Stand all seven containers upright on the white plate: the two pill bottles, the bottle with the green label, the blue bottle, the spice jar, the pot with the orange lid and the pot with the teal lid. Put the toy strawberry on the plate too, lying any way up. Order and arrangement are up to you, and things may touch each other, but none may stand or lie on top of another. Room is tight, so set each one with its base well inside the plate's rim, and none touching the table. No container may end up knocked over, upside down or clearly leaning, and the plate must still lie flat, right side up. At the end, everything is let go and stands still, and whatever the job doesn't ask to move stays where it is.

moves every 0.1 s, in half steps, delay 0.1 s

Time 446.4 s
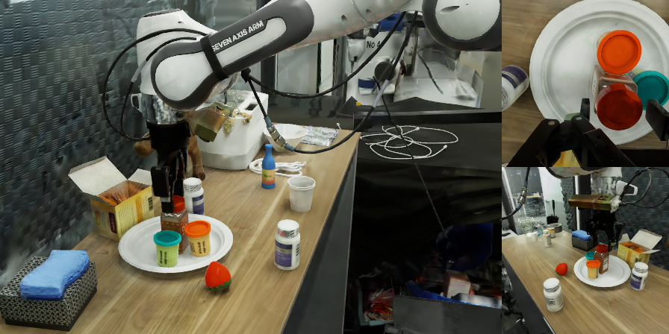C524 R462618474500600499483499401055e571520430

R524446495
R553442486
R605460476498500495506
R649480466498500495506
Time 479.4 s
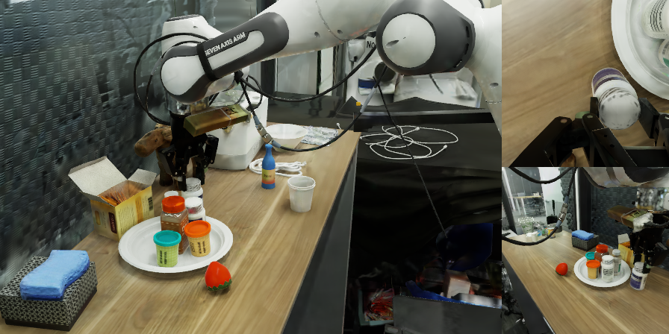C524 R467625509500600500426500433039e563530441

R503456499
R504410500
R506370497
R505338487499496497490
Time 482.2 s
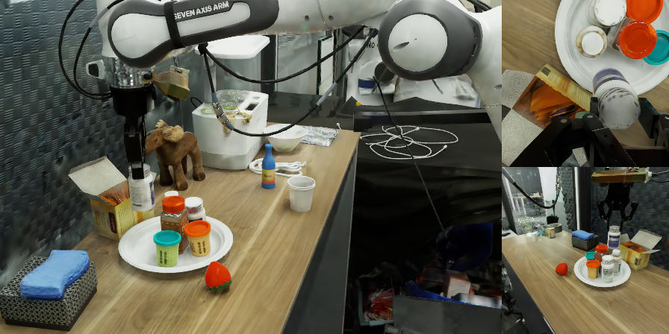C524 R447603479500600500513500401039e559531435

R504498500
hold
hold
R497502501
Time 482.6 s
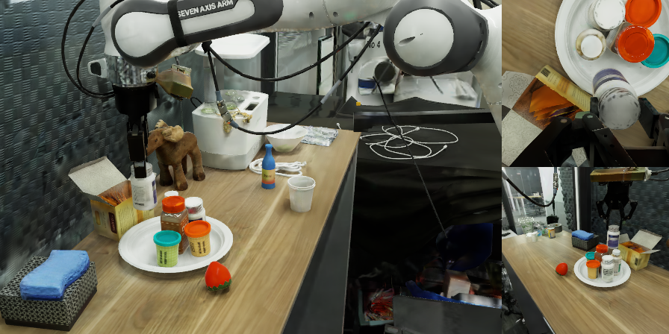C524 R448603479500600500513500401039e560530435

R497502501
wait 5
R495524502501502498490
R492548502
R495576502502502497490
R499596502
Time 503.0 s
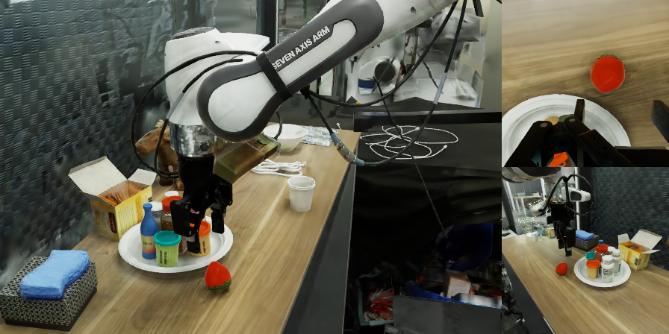C524 R482625444503600498448500414064e587511420

R517524494503508506500
R510508494503506506500
R507502495503506506500
R507502495503504506500
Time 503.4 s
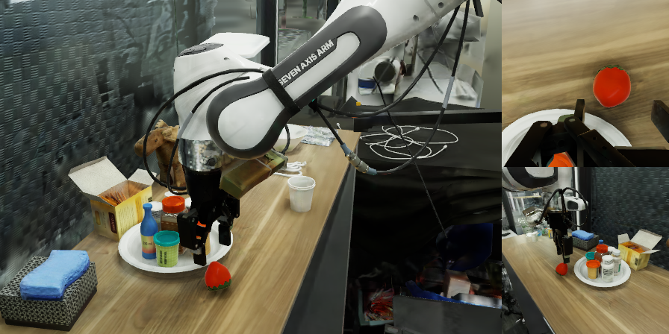C524 R483627444503600499447500415064e588511420

R509502496504504505500
R512502495
R509498496
R507496499
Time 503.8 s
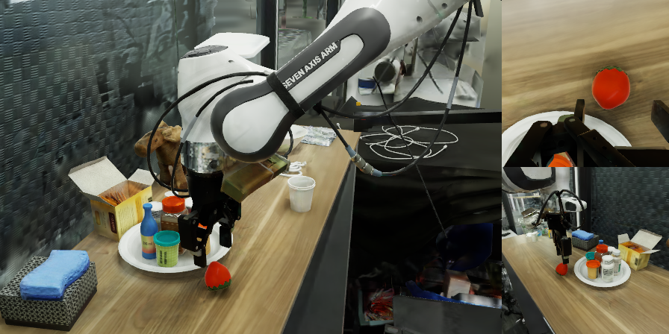C524 R483628443501600499446500416064e589511419

R503496502
R502498505
R500502504
R498502503
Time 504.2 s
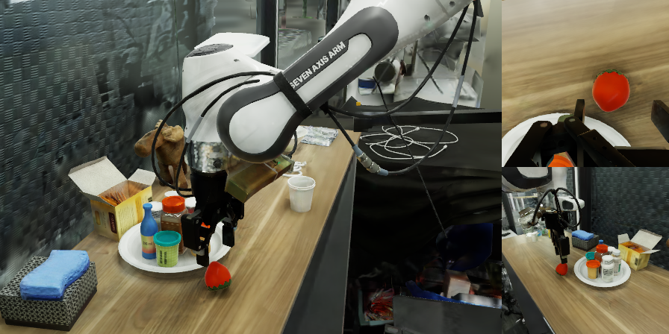C524 R484627443500600500446500416064e590510419

R496504503
R496502503
R497502501
R496502500
R496502500
R496502500
R501520498
R505538496
R505556496
R506568497
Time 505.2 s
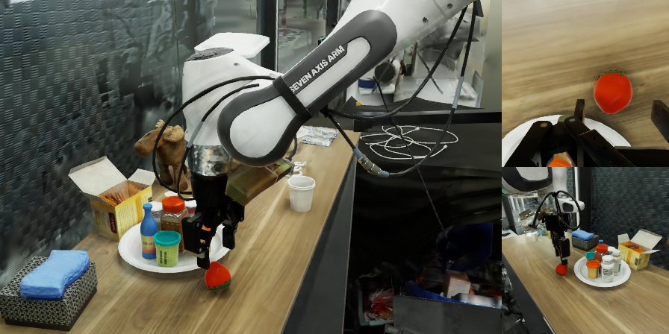C524 R485630443500600500446501416064e588511419

R504560497
R504546497
R501526498499500502487
R500510500499500502487
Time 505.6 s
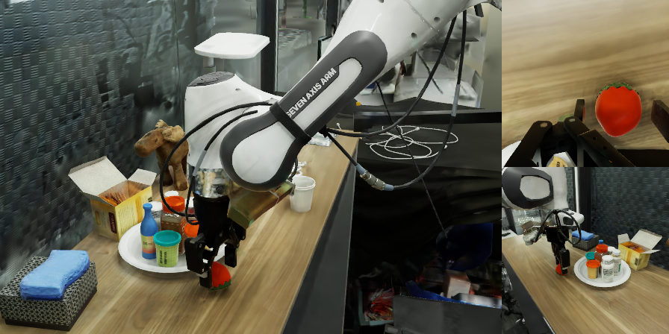C524 R485638443501600500446501416057e585512420

R500502500499500502489
hold
hold
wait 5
R503498499500500500460
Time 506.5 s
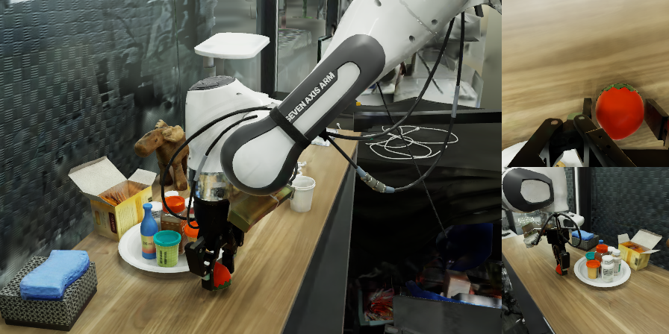C524 R485639443500600500446500416051e585512421

R503498499500500500460
R501498498500500500460
R501498498500500500460
R503498499500500500460
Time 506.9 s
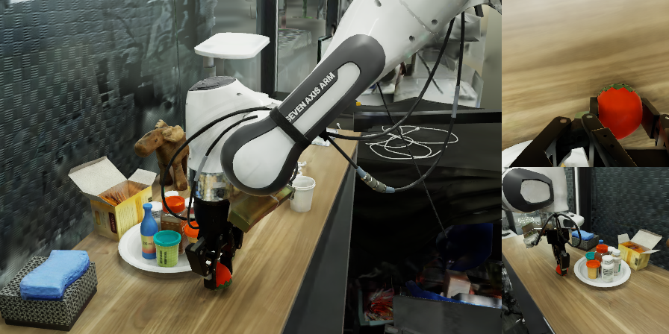C524 R485639443500600500446500416040e585512421

R503498499500500500460
hold
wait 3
R498478499
R498458499
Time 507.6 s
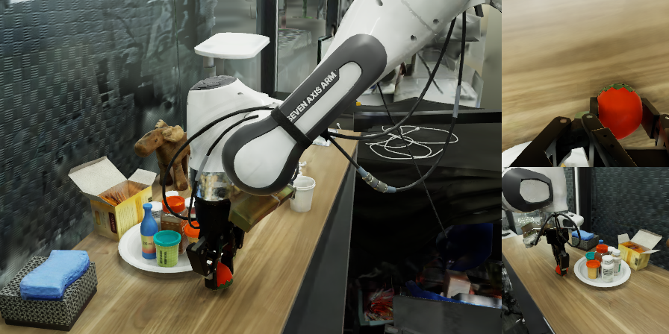C524 R485638443500600500446500416040e586511420

R495418504498502499490
R493386508499504497490
R476382528497526496490
R459392548497546496490
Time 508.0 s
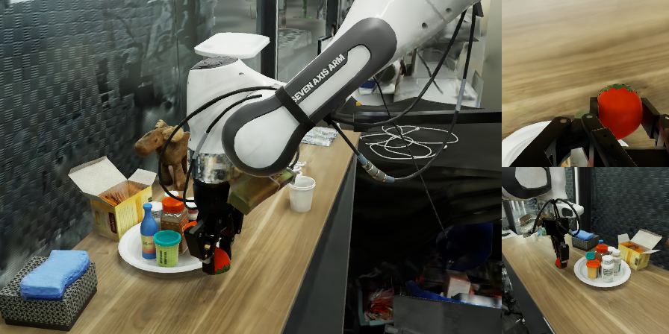C524 R484626444498600501444499417040e589510419

R445432566498566495490
R436470574497576494490
R444510560498560492490
R452536545496542491490
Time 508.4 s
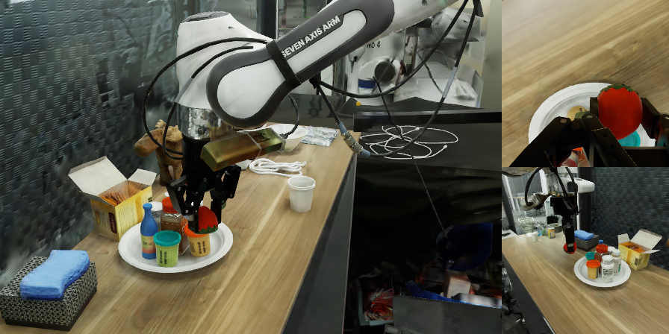C524 R477616453496600501420498439040e589510420

R466538524496524491490
R476526514498514492490
R482512508498508495490
R485504506498506495490
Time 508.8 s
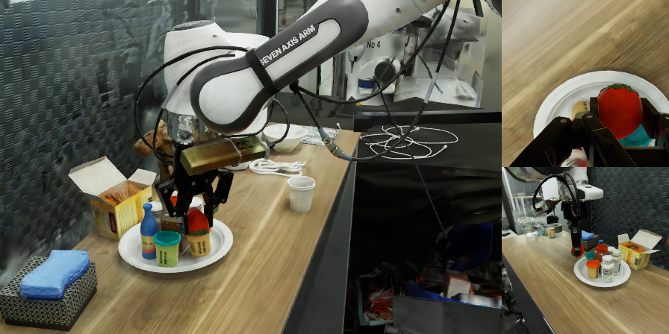C524 R475620456498600501415499447040e584512422

R488502505498504495490
R488502505498504495490
R491504504498502495490
R494504503
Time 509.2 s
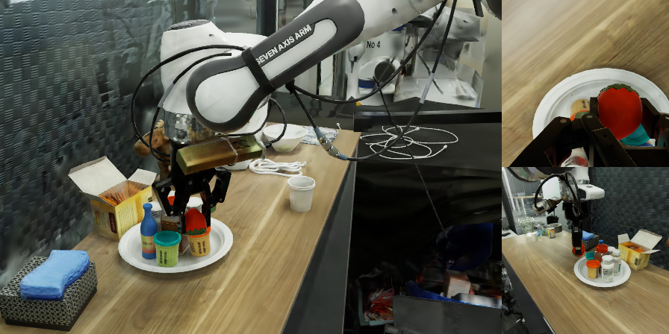C524 R474620456499600500415499448040e583513423

R496504503
hold
hold
R503498499
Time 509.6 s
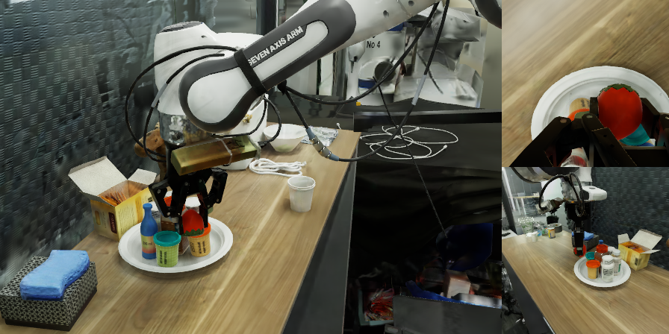C524 R473621457500600500415500448040e581514423

R504498497
R504498497
R504498497
R504498497
R504498500
R504498500
R502518501
R498538503
R495562504
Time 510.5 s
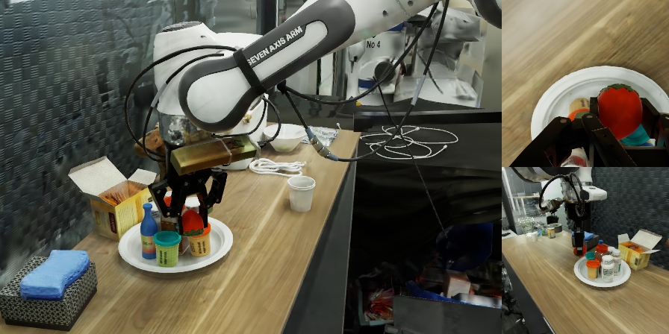C524 R473621457501600500415501448040e580514424

R491582509
R485582515
R484576516
R487558516
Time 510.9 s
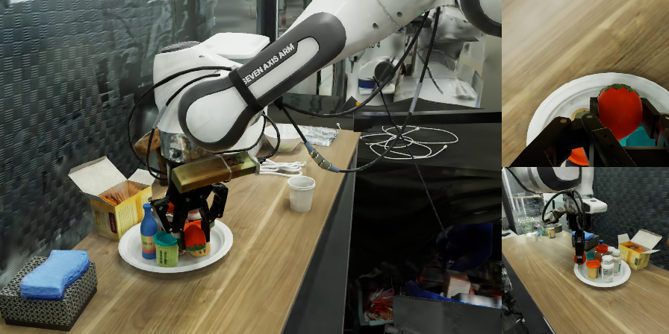C524 R473631457503600499414502449040e577516425

R490544513
R492528510502498505490
R492518507502498505490
R492512507502498505490
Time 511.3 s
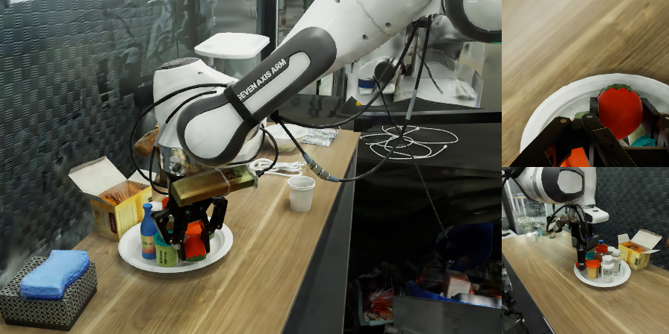C524 R473635458503600499414502449040e574517426

R491510504502498505490
R491510504502498505490
R491510504502498505490
R494510503
R496510503
